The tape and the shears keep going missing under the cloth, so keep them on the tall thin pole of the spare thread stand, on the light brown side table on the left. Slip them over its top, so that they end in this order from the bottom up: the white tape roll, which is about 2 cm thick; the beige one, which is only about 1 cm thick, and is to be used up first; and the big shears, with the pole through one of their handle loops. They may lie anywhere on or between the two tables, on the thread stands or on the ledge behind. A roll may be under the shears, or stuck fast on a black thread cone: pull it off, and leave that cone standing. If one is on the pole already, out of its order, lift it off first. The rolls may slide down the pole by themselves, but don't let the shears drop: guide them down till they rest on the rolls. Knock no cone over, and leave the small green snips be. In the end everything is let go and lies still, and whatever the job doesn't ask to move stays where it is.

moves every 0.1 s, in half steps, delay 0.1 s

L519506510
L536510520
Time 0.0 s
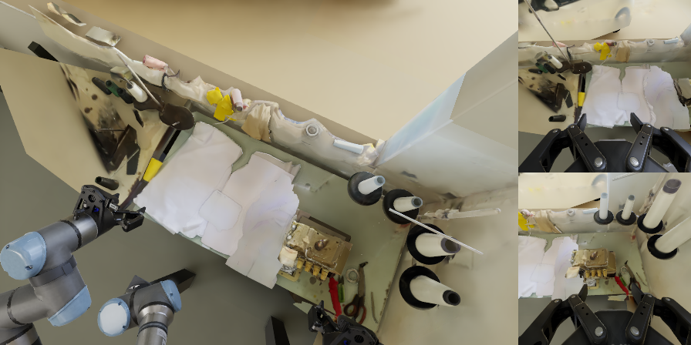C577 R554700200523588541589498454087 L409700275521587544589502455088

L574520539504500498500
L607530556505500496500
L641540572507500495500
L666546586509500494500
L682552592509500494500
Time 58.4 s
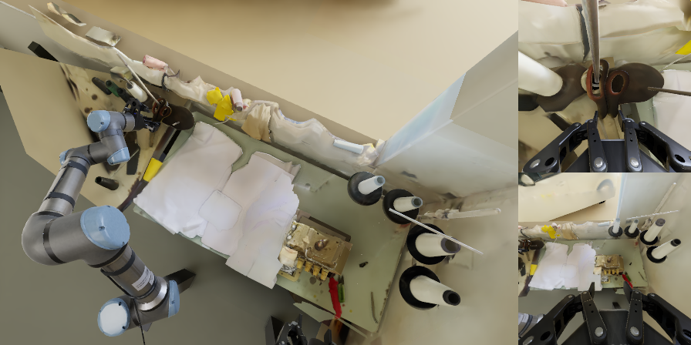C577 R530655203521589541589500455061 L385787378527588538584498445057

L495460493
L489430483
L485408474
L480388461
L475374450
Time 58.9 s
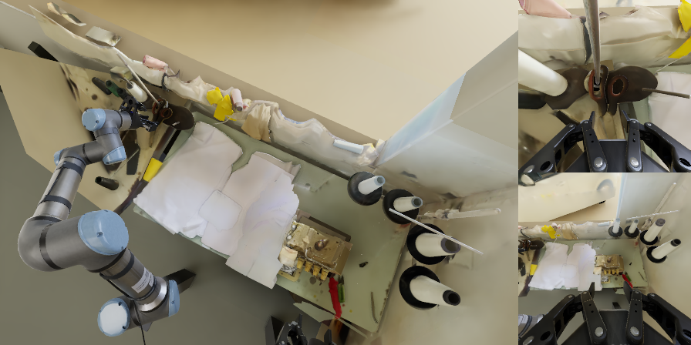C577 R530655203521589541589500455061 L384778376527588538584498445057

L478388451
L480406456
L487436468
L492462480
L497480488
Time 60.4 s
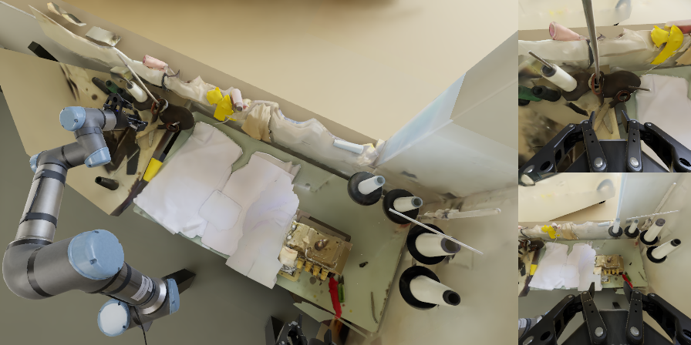C577 R530655203521589541589500455061 L380762369527588538584498445057

hold
hold
hold
hold
hold
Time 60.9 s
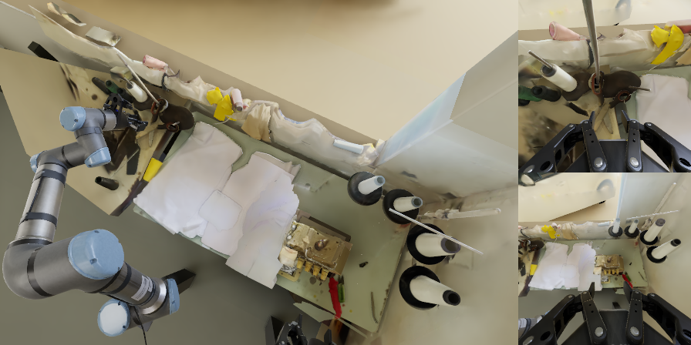C577 R530655203521589541589500455061 L380763369527588538584498445057

done
